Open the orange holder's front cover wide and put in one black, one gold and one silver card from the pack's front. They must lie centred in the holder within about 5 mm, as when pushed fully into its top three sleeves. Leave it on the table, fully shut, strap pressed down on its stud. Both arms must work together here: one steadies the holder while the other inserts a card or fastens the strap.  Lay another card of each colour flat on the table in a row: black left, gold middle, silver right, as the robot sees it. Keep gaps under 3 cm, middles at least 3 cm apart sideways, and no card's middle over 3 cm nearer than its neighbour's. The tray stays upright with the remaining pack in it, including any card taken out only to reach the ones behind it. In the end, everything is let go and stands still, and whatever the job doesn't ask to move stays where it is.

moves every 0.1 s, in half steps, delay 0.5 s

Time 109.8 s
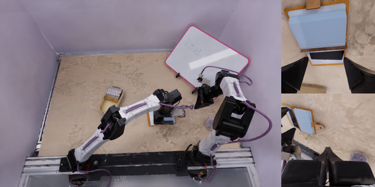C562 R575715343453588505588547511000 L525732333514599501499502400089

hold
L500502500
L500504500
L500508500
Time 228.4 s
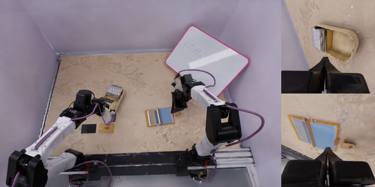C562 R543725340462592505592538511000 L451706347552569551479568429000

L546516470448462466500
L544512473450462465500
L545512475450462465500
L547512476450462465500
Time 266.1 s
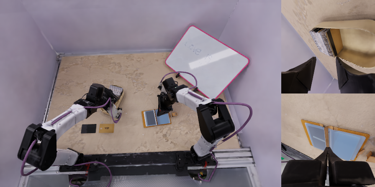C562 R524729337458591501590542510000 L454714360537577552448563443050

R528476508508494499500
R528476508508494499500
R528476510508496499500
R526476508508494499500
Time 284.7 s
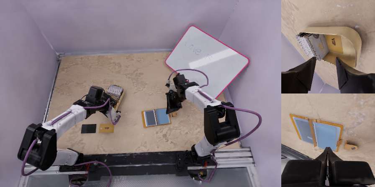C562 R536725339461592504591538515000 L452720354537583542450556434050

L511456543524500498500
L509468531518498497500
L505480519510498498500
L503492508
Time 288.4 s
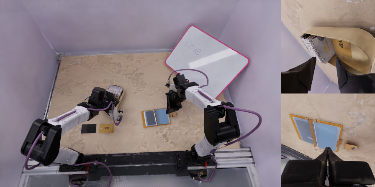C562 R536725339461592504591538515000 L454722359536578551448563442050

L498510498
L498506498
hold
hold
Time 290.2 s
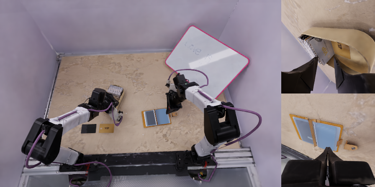C562 R536725339461592504591538515000 L454724359536577552448563442038

hold
hold
hold
hold
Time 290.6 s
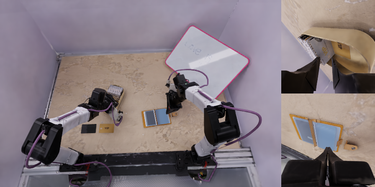C562 R536725339461592504591538515000 L454724360536577552448563442029

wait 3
L499500494
L496502490
L496504486
L496504485
L498496490502500500495
L499488496504500497495
L500484500506500497492
L500482502506500497495
L503480504506500497500
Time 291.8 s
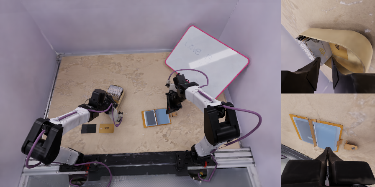C562 R536725339461592504591538515000 L453725358536578551448562441028

L503476504506500497500
L503474504506500497516
L503472504506500497516
L503476508506500497511
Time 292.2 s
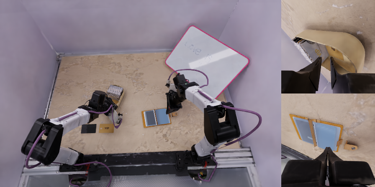C562 R536725339461592504591538515000 L453727356535579550447561441021

L504480510
L504482510
L504482510
L504482510
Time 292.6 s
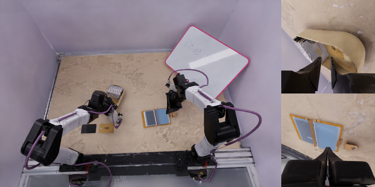C562 R536725339461592504591538515000 L453726356535579551448561441029

L504482510
L504482510
L504482510
L504484510
L503488506
L500494502
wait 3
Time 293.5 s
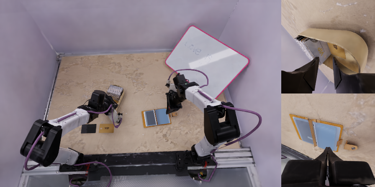C562 R536725339461592504591538515000 L453725357536578552448562442035

L504504499495496495500
L508508501488492488500
L510510498485490482495
L512516496480488479495
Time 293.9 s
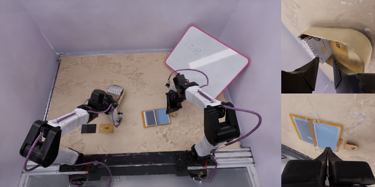C562 R536725339461592504591538515000 L453723358536577552448563442035

L513524490476488477492
L510528486474488478494
L508526489474488478492
L506526487472488478492
L506524487472488476492
L508524485472488476492
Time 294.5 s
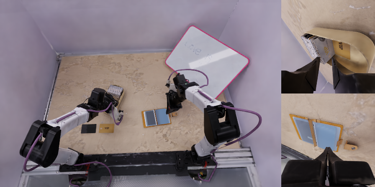C562 R536725339461592504591538515000 L455722358540576551455565438030

L506524485477490481494
L504524487482494489500
L503522491487498494495
L501522494489498496495
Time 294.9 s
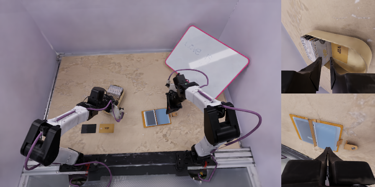C562 R536725339461592504591538515000 L456723357544576547466563431020

L499520494491500497495
L499520496491500497495
L499518496494500499500
L500510498
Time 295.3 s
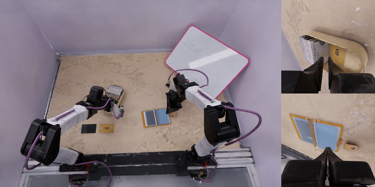C562 R536725339461592504591538515000 L457723356548576544474561425011

hold
hold
L500500500500500500506
hold
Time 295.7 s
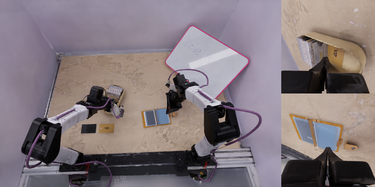C562 R536725339461592504591538515000 L457725356549576542474559423000

hold
hold
hold
hold
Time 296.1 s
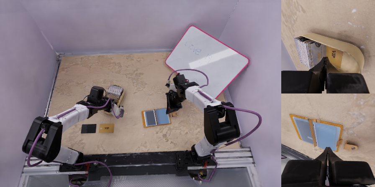C562 R536725339461592504591538515000 L457726356549577541475558422000

L500468500
L500438500
L495436505509506509540
L489442508521510519540
L483464505525516530540
L479480505528518538512
L478480512533520541507
L482472513535522543500
L485476508530518534500
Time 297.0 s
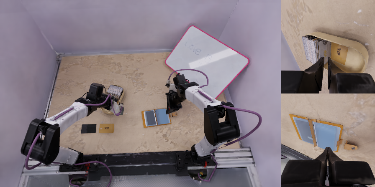C562 R536725339461592504591538515000 L458719357549576542474559423024

L490484504522512525500
L494490499515508516500
L495494497510506513500
L499494496509504509500
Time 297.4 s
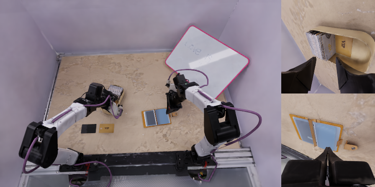C562 R536725339461592504591538515000 L455717359542578547462562431050

L499494494509504509500
L499494496507504505500
L500494500505502503500
L499496504
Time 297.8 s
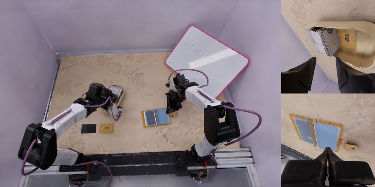C562 R536725339461592504591538515000 L453715360537578550453563438050

hold
hold
hold
hold
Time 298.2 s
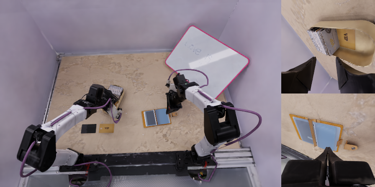C562 R536725339461592504591538515000 L453714359536578552449563441050

L502516500
L504528501
L504530499500502500500
L504538499
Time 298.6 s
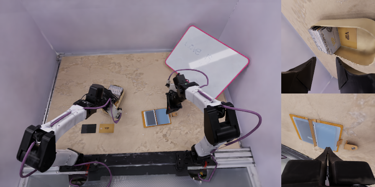C562 R536725339461592504591538515000 L453714360535577553449563442050

L506538501
L506538501
L506534501
L504532499
L504532499
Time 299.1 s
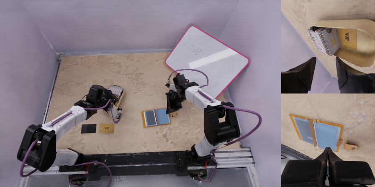C562 R536725339461592504591538515000 L453715360536576554449564442050

L504530499
L504528497
L502524498
L502522498
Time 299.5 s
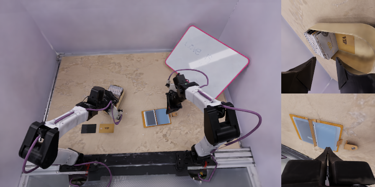C562 R536725339461592504591538515000 L454719360536576554449564443050

L499522496
L499520496494502501500
L499520496494502501500
L499520496494502501500
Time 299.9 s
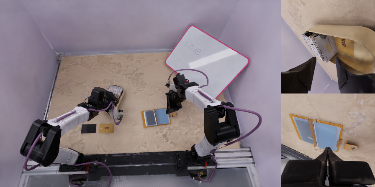C562 R536725339461592504591538515000 L454721360536576554449565443050

L499520496494502501500
L499516496
L499508496
L502504498
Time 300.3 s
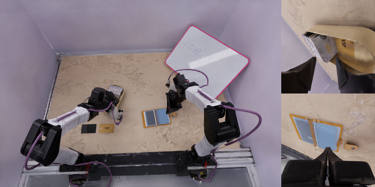C562 R536725339461592504591538515000 L454721361536576554449565444050

L502502498
L502502498
hold
hold
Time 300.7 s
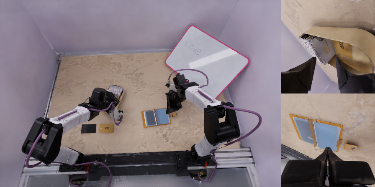C562 R536725339461592504591538515000 L454723360536577553448563443050

hold
hold
L500502498498500500495
L500502498500500500495
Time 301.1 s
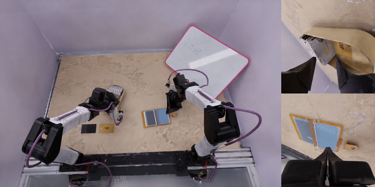C562 R536725339461592504591538515000 L454723360536577552448564443050

L500502498500500500492
L500502498500498500492
L500498502500498500492
L500496502500498500492
L499496504500498500492
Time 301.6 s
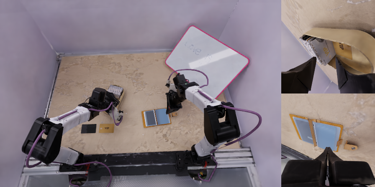C562 R536725339461592504591538515000 L455723360537577552448564443047

L499496504500498500492
L498498502500498500492
L498498500500500502492
L498500500498498502494
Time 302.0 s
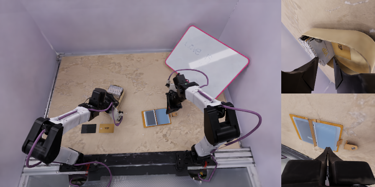C562 R536725339461592504591538515000 L454724360537577552448563443036

L496502499
L495504497
L495504497
L495504497
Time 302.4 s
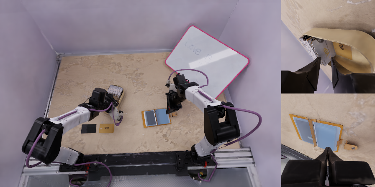C562 R536725339461592504591538515000 L455723360537577553448564443026

L496504499
L496502499
L498502498
L498504498
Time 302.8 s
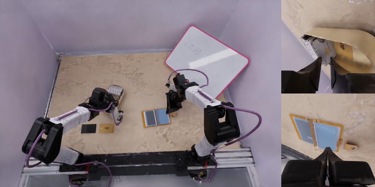C562 R536725339461592504591538515000 L455723360537576553448564443022

L497504492
L496504488
L496504486
L495506483
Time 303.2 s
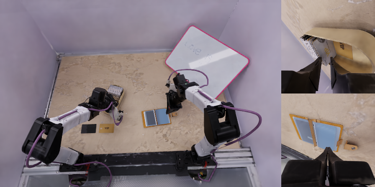C562 R536725339461592504591538515000 L455723360537577552448564443022

L493506481500500500495
L492508477500500498495
L495508479498500498492
L495508481498500500494
L496508485498500500495
L496506485
L496506485498502500522
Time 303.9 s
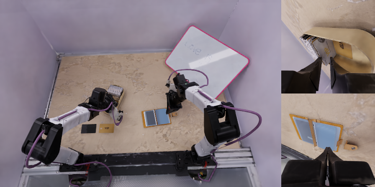C562 R536725339461592504591538515000 L454723360536577553448564443020

L495506483496502501522
L498504490498502498516
L504496501
L504494501
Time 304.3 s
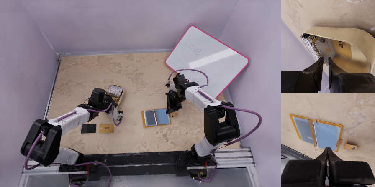C562 R536725339461592504591538515000 L454723359537576553448564443013

L506494501
L506494501
L506494501
L506494501
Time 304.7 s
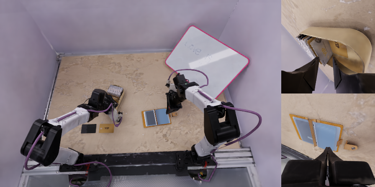C562 R536725339461592504591538515000 L453724358535578551448562441035

L506494501
L506494501
L508494501
L508494501
L506496501
L504496501
L502496502
L500496502
L500496502
L500496502
L500496502
L498496502
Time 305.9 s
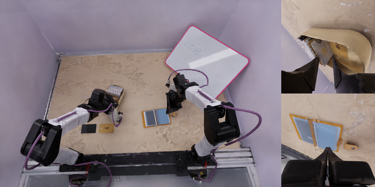C562 R536725339461592504591538515000 L454724358537578551448562442035

L498496502
L500496502
L500496502
hold
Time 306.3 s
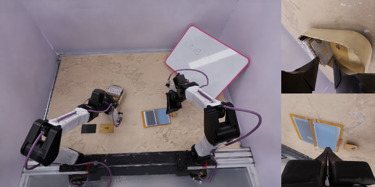C562 R536725339461592504591538515000 L454724358537578551448563442035

hold
hold
L502502502495496495500
L504506501490492489500
L508510499485488484495
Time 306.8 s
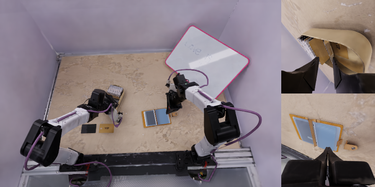C562 R536725339461592504591538515000 L454724358537578551448563442035

L510510498480486479495
L510510498478484477492
L508510499476484477494
L510510496474484476492
L509514494474484476492
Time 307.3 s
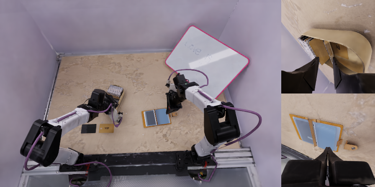C562 R536725339461592504591538515000 L454724358538577551449563441034

L509514491472484476492
L509514491472484476492
L507512493477488481494
L506510497482490489500
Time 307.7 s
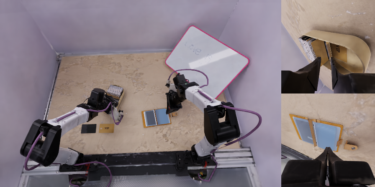C562 R536725339461592504591538515000 L456724357543576549459564435025

L504510499485494494495
L502510500487496496495
L502510502489496496495
L502512500489496498495
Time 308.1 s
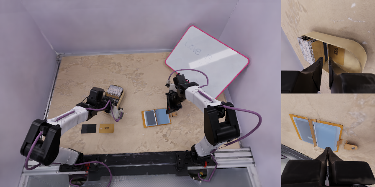C562 R536725339461592504591538515000 L456724356548576545469562428014

L500510502491496497500
L500504502
L500506500
L500506498
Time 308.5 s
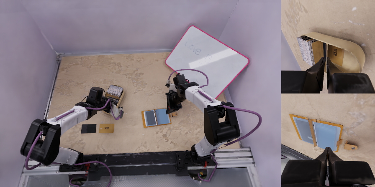C562 R536725339461592504591538515000 L457724355549576543473560425004

L498506498498500500506
L497506496
L499506496
L499506496
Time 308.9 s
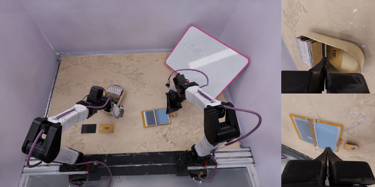C562 R536725339461592504591538515000 L457725356549576542474559423000

L497506496
L497504496
L497504496
L497504496
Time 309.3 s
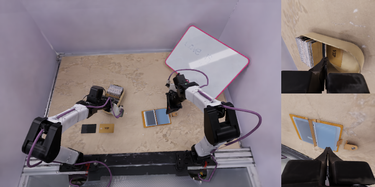C562 R536725339461592504591538515000 L457725356550576542475559423000

L498504498
L498504498
L497504496
L498504498
L498504498
L498504498
L492500499
L486496500500498502500
L482486501502498502500
L480478501504498501500
L480462501506496501500
L482446499508498501500
L489426496512500500500
L494408499518500497500
L493396481526500496500
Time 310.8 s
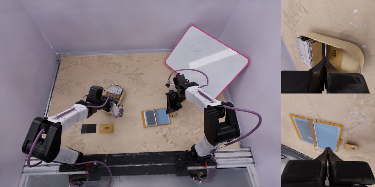C562 R536725339461592504591538515000 L457725356551576541475559423000

L489394459528502496500
L492418463524502496500
L493454471514502500500
L498486488
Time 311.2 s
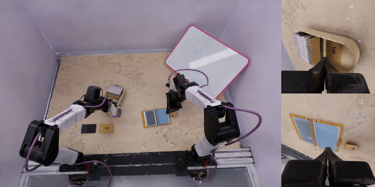C562 R536725339461592504591538515000 L454722354549577540476557421001

L499498494
L500496498
L500494500
L500492500506500501500
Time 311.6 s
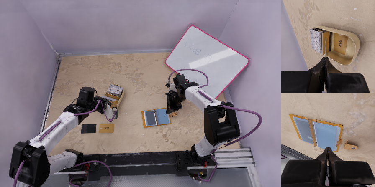C562 R536725339461592504591538515000 L453708349552570549478566428000

L500490502506500501500
L503486504506500501500
L503484506508502499500
L505486505506502499500
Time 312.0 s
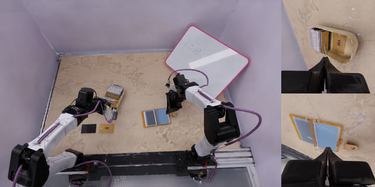C562 R536725339461592504591538515000 L452709348552571548478565427000

L503490506
L503492506
L503494506
L503494504
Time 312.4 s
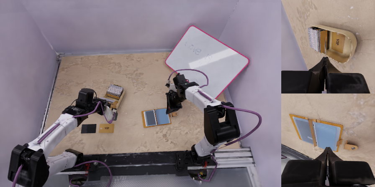C562 R536725339461592504591538515000 L452709348551571548478565427001

L503494504
L503496504
L502496502
L502496502
hold
